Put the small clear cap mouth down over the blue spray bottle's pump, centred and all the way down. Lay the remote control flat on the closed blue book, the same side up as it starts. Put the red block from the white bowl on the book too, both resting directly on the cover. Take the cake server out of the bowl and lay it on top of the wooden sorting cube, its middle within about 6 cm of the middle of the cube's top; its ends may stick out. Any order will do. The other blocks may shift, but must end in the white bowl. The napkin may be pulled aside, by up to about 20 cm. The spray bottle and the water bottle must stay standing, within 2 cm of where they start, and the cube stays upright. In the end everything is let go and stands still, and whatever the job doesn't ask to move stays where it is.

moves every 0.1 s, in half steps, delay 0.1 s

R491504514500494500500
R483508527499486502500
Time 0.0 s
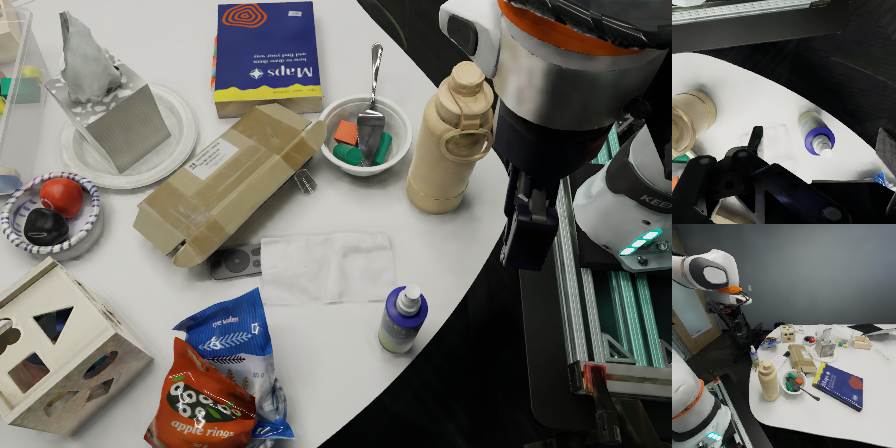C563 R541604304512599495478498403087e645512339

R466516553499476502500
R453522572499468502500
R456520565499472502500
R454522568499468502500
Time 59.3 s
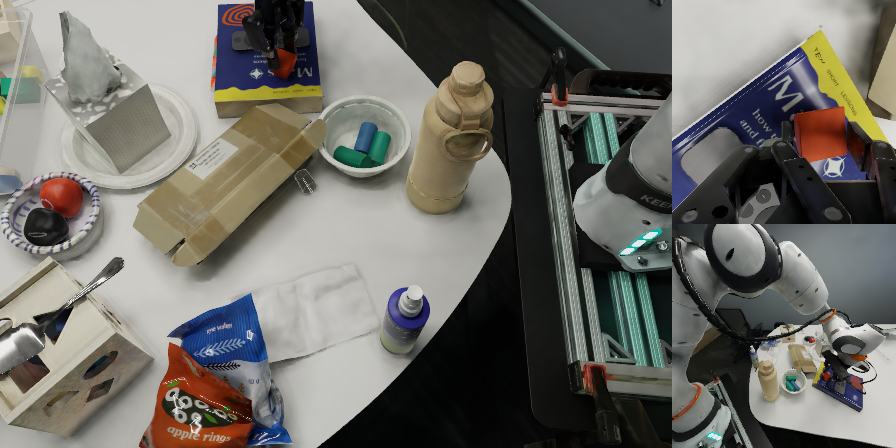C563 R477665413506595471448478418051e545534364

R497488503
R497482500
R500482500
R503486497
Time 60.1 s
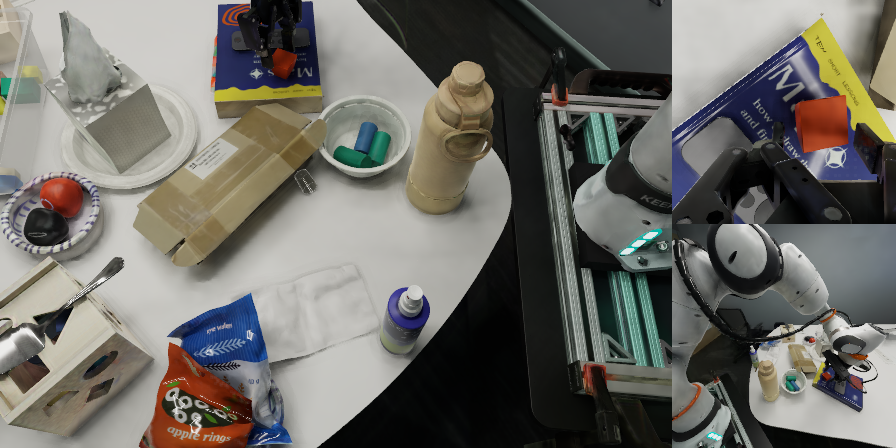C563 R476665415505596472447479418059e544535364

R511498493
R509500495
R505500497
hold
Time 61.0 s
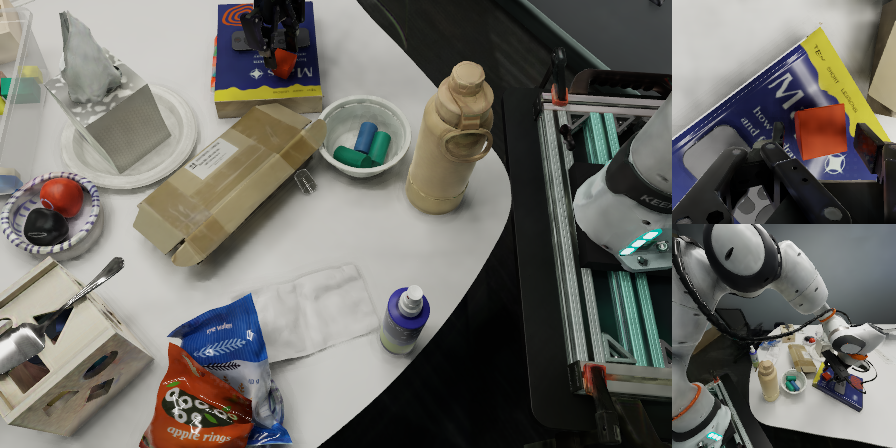C563 R477664414506596471447479418059e545533363

R510420469509504502500
R519432440515508504500
R525452420520510507500
R529474412525512511500
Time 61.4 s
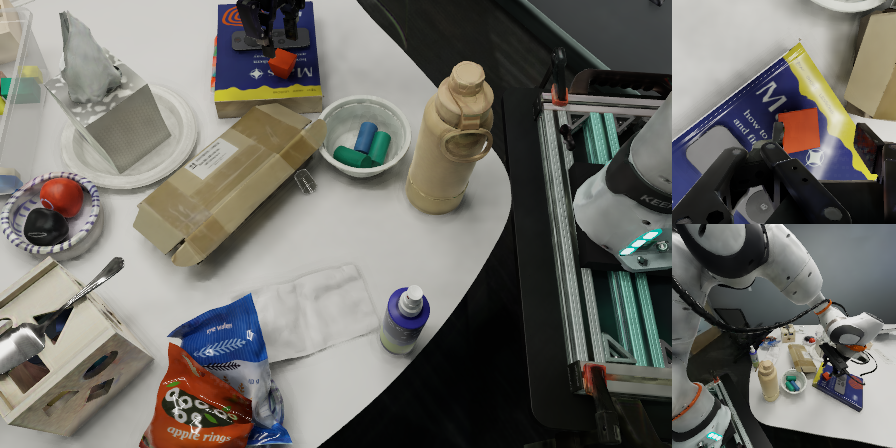C563 R478654409505597475446482418059e550526359

R534492409528512510500
R537498409528512510500
R535498414528512510500
R534496416528514513500
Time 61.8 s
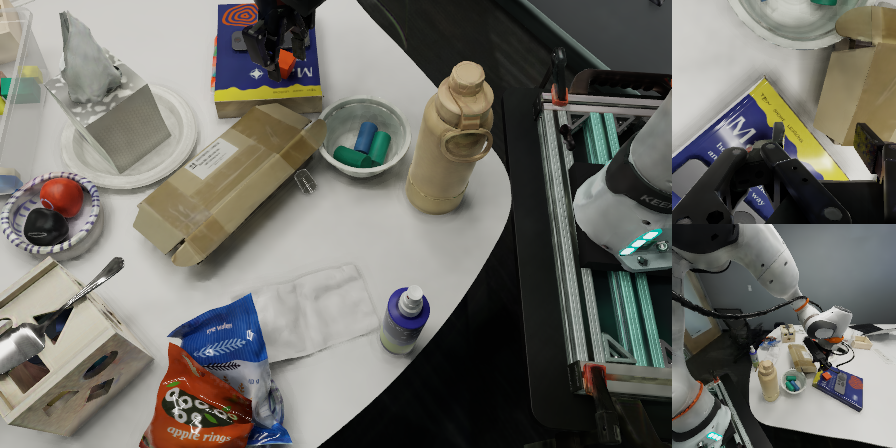C563 R482653395502599487442491419059e559517350

R531494416528514513500
R529492418527514515500
R528494417527512515500
R525496417524512515500
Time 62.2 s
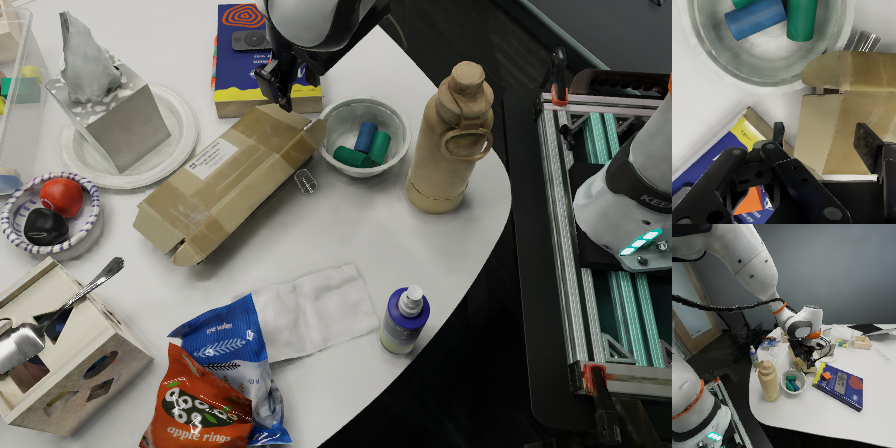C563 R487653382499600502437501422059e567511343

R524498418523512514500
R521508419520510514487
R517516420515510513487
R513522425513508513489
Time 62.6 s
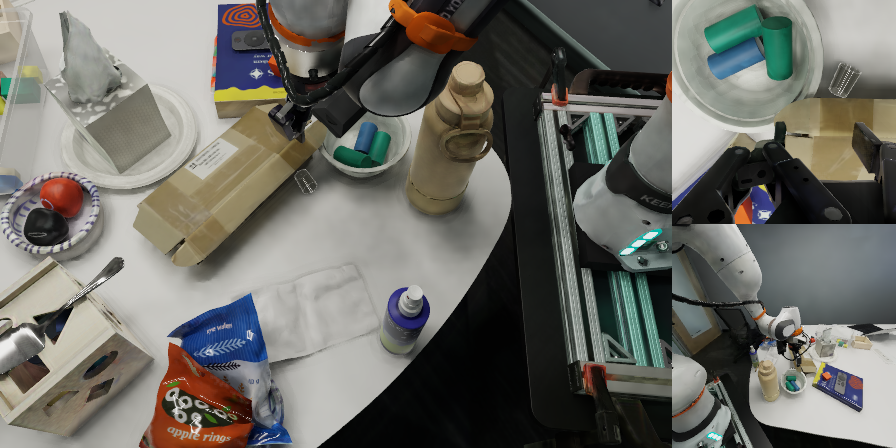C563 R492654369496599515433508426051e573508340

R504516451507506511500
R498518462505504509500
R495518472504502508500
R492522475504502508500
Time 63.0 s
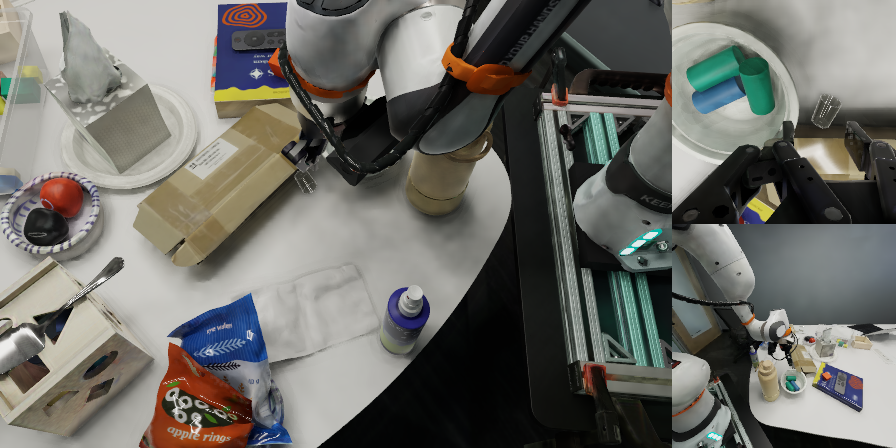C563 R495657359494598519431510428045e574508337

R491524477503502505500
R488524483503500505500
R485518490503500505500
R482518493503500505500
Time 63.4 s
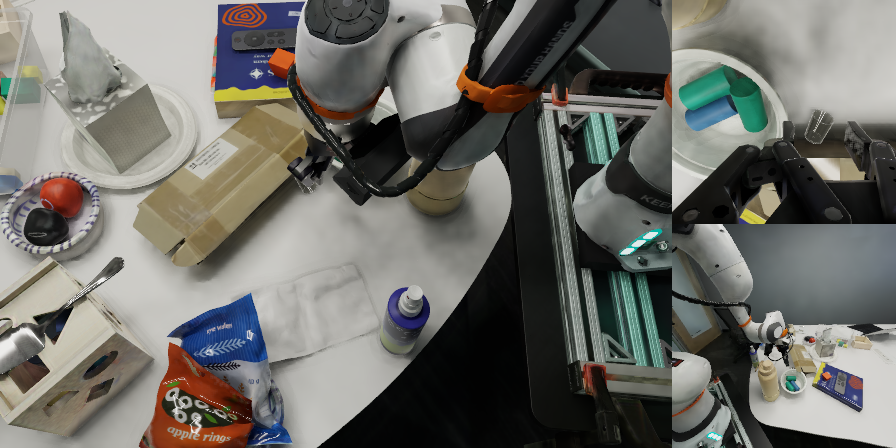C563 R497660355494598519430510429045e574508335

R482516493503500505500
R482518493502500507500
R482518490502498507500
R484518492
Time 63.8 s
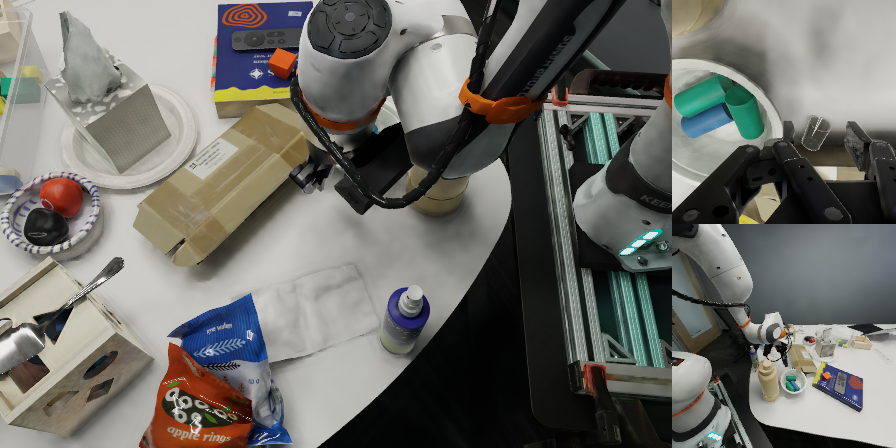C563 R498661353493598520430510429045e572509334

R484516494
R481512497
R480508499
R479506501
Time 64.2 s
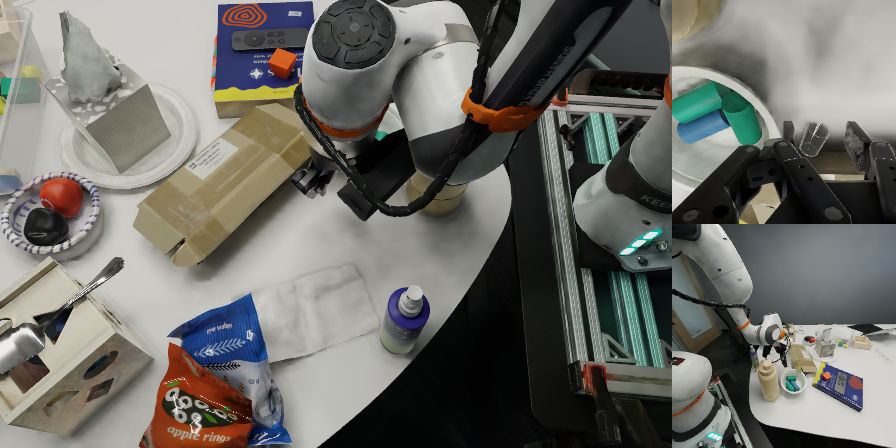C563 R498663352493598520430510429045e572509333

R479506501
R479506501
R482506500
R486506501
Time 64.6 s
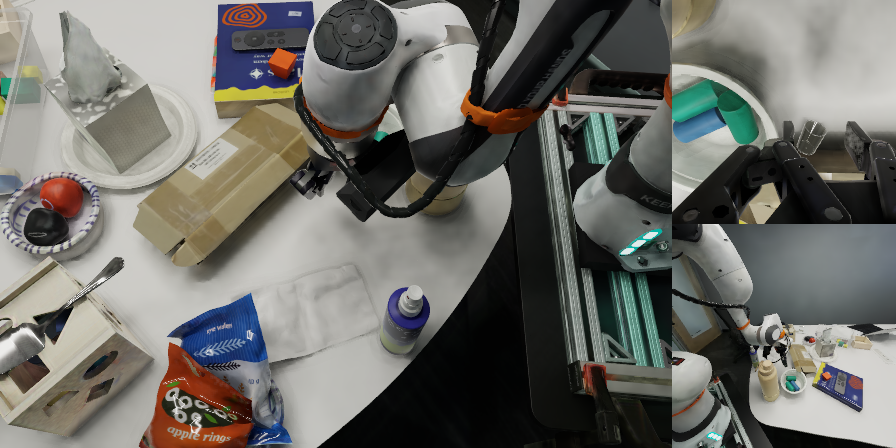C563 R497663352491598520430508429045e571510332

R489504501
R493502502
R496500502
hold
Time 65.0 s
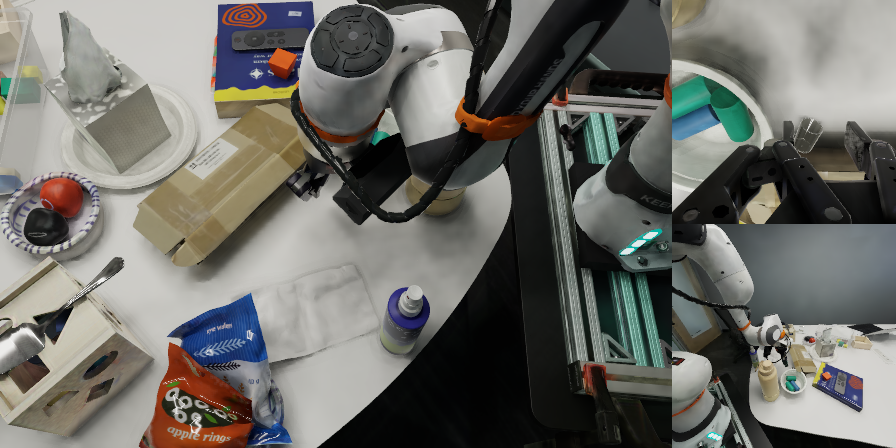C563 R496664352491597521430509429045e569511331

hold
hold
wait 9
R500504500504504501500
R499510502509506505500
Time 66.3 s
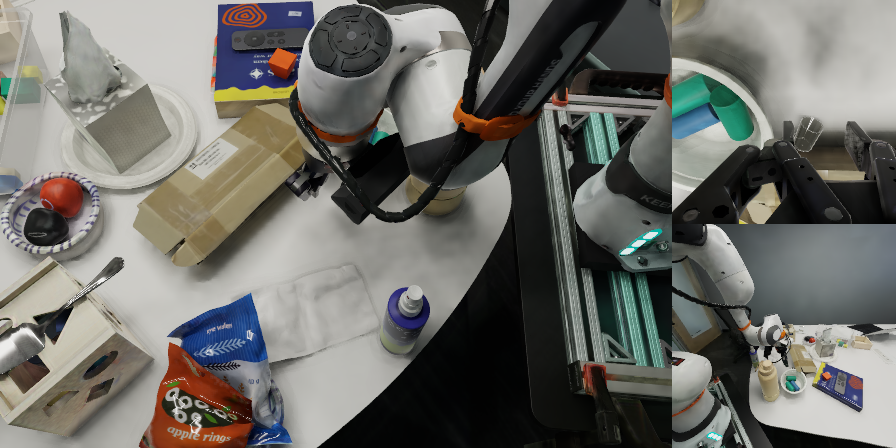C563 R495664352491597521430509429045e569511331

R496516505515508507500
R492524506521508509500
R492530506522508511500
R488532508525508511500
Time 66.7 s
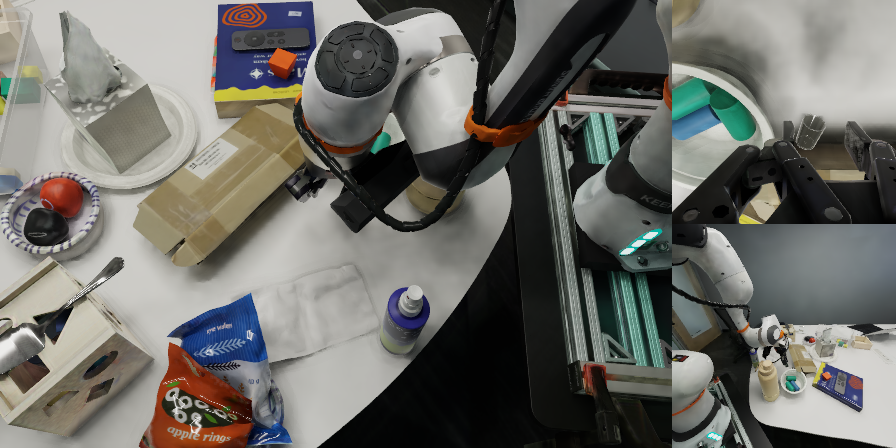C563 R495665352489596526427510432045e568512326

R485532511527508512500
R482530516527508512500
R477526518528508513500
R473524519528508516500
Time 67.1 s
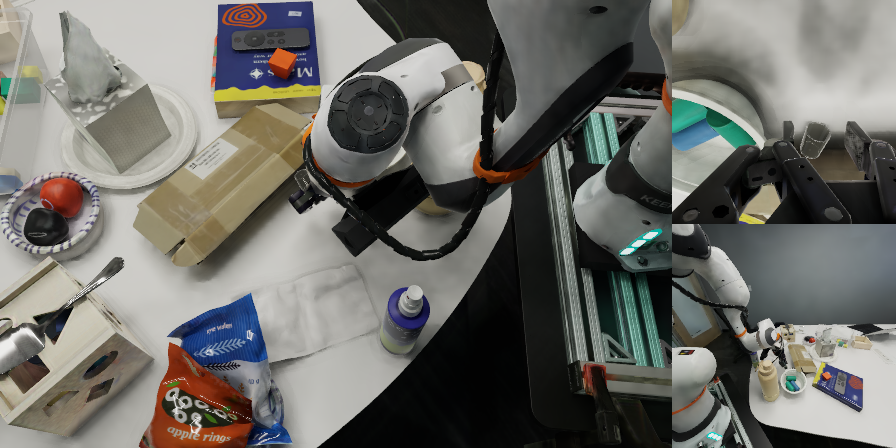C563 R496670352487592536423513437045e565518314

R471520520528508516500
R469520518528508516500
R469518518528508516500
R467518517528508516500
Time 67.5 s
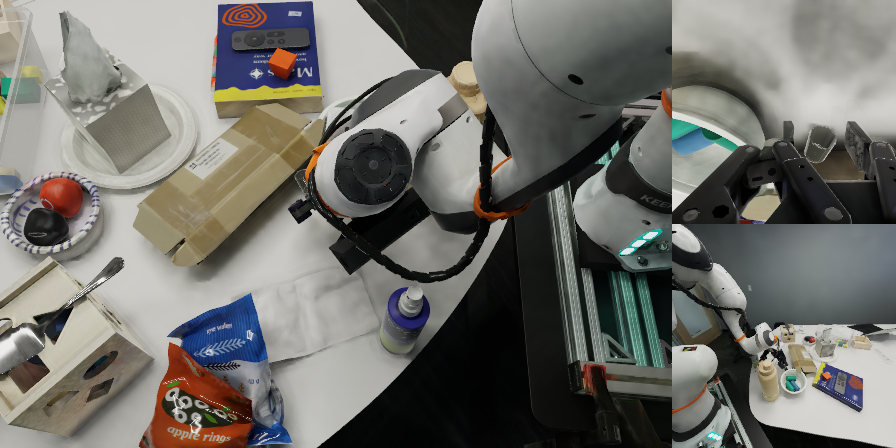C563 R495674353485587546419516443045e564526301

R466516519528508516500
R466514521527508517500
R467508524523504514500
R467502524518502510500
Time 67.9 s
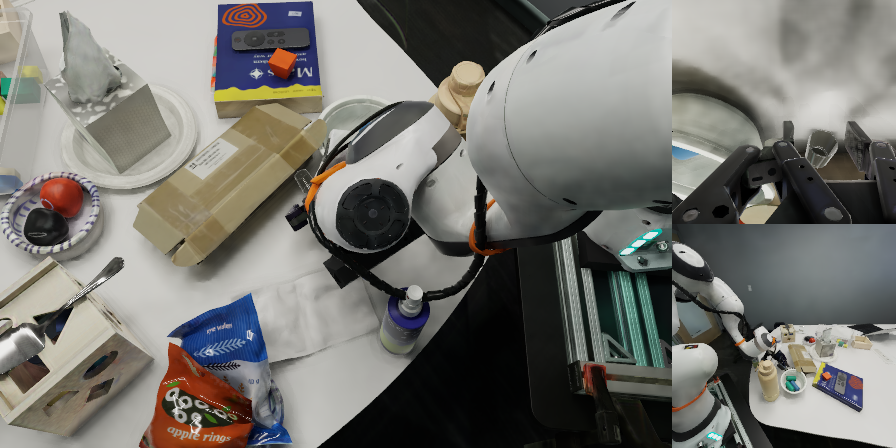C563 R494678355483581556416518449045e563535290

R467496524514500509500
R468494523509500508500
R469492521505500507500
R471492520503500505500
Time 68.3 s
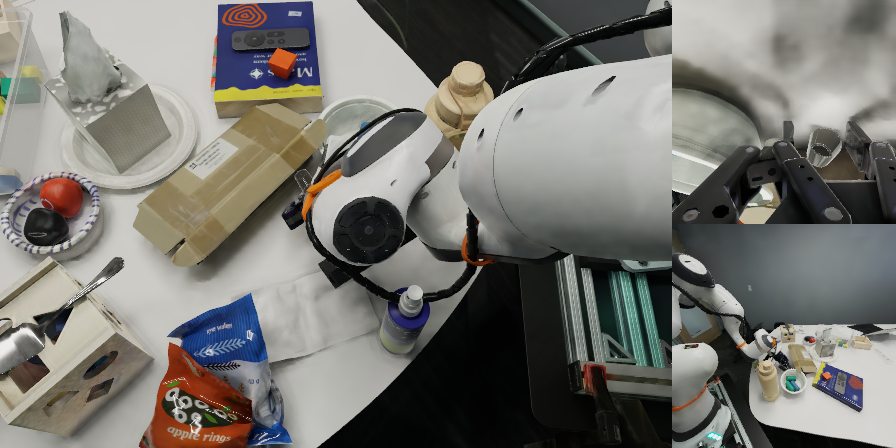C563 R492679358482578560415519450045e563540286

R472492515503500505500
R475492511
R478492508
R481492505
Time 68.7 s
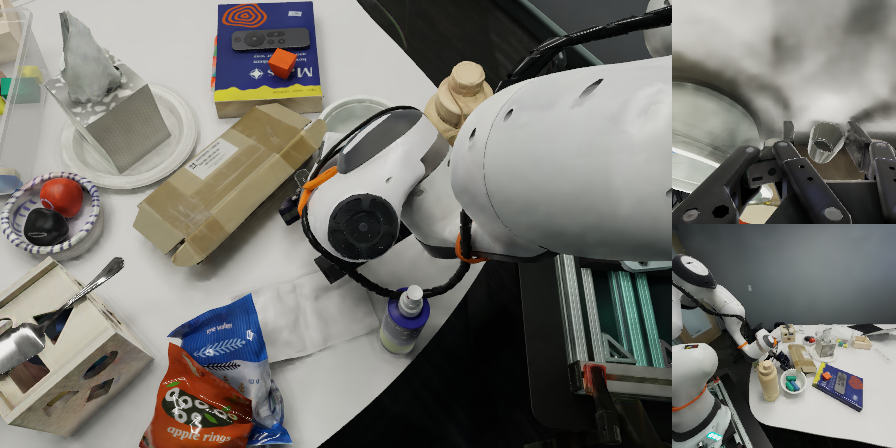C563 R491679359482577561415519451045e562541286

R481492505502498504471
R481492505502498504471
R483492504502498504474
R489494504502498501483
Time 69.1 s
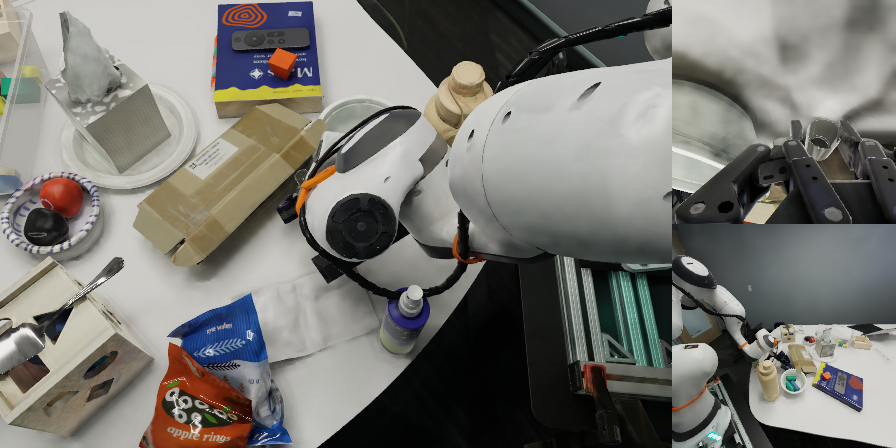C563 R490679360481577561414517451030e562542286

R493496502502498501491
R498496499501498498491
R500498497501498498491
hold
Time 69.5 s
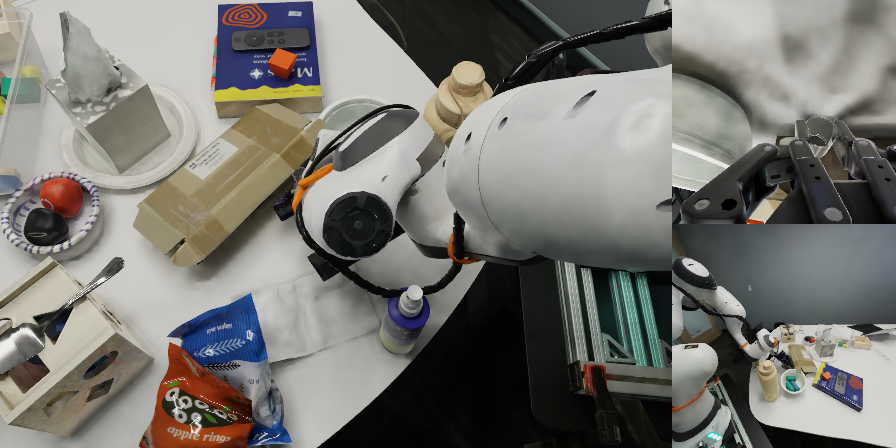C563 R488678360480577561415517451026e561543285

hold
hold
R504498501
R503498503
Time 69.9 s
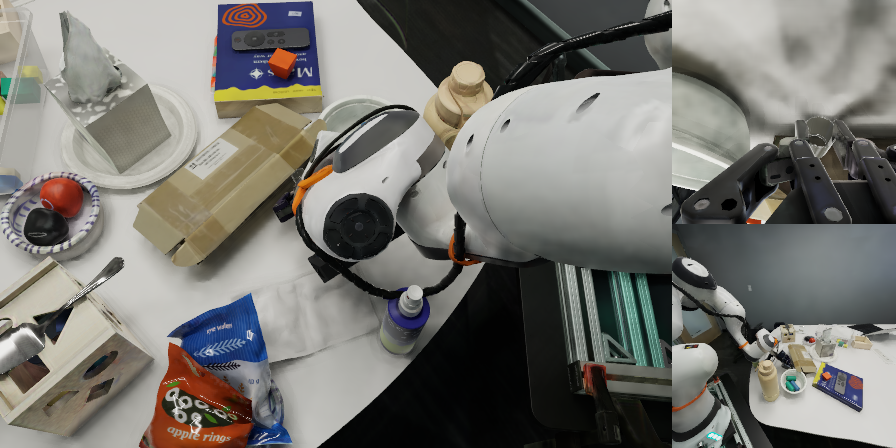C563 R488678360480577561415517450026e562542285

R503500503
R504500501
R504500501
R504500501
R504500501
R504500501
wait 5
R505492491
R507486485497500500490
R511484481490504499490
R514484477481506497490
R517484473470510496490
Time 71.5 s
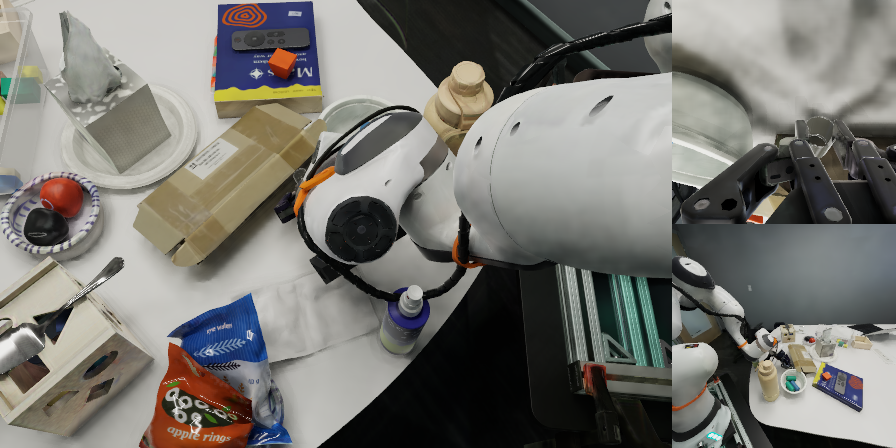C563 R489677359480577561415517450026e563541285

R520484467461512494490
R523488460451516490490
R524490450445518491490
R522488443442518491490
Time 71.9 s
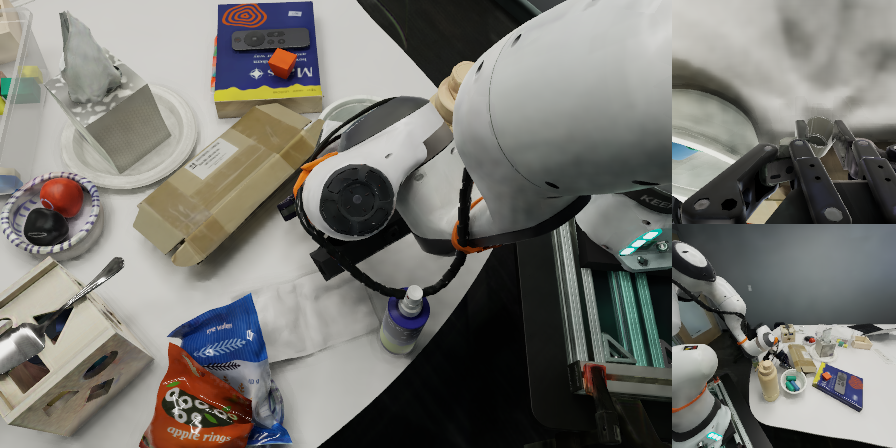C563 R492677356485585551413513453026e561532295

R519484440441516493490
R520482439443516494490
R520480439443516494490
R524482434453514494490
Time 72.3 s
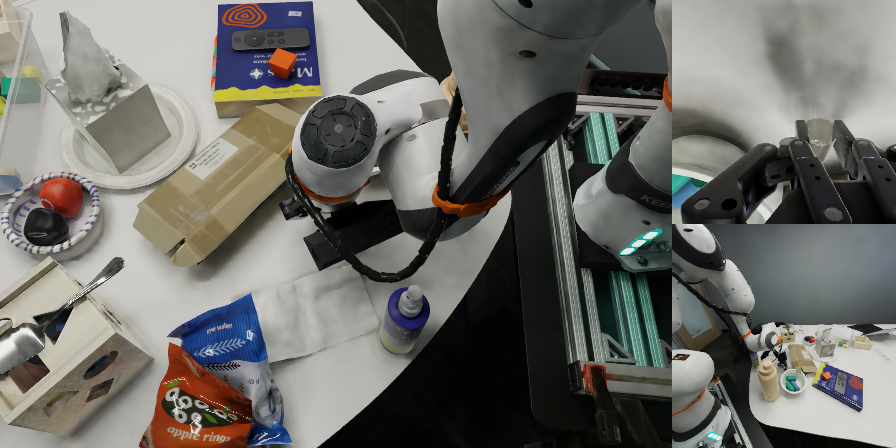C563 R495678348494596528409506459026e558521317

R526484431461510496490
R528490432477506499490
R528496432486504501490
R518496453493502502490
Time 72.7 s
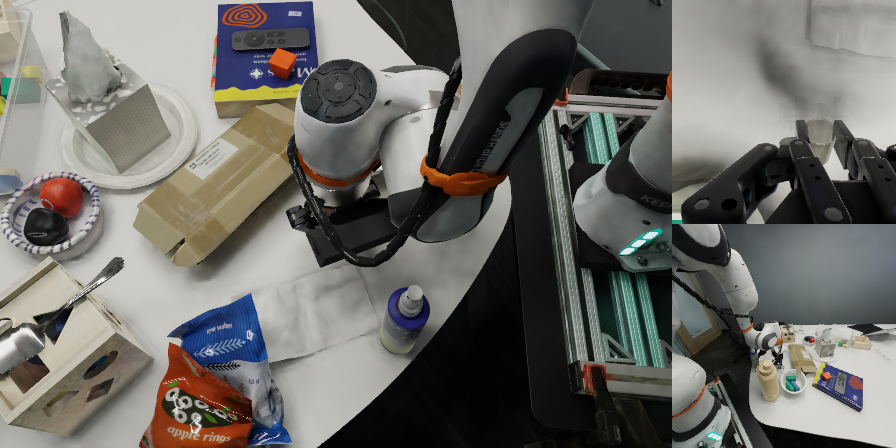C563 R499677339498599510407502462026e559517330

R513500466495504503490
R508504475497504503490
R503502481499506504490
R499502486499506504490
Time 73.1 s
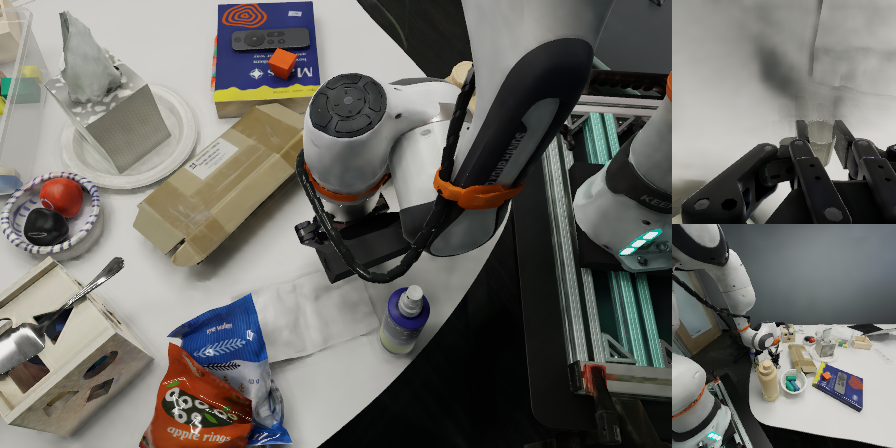C563 R502678334499600509408502461026e560516329

R498500490498506506523
R494500495498506506523
R494500498498506506523
R491498498499506507514
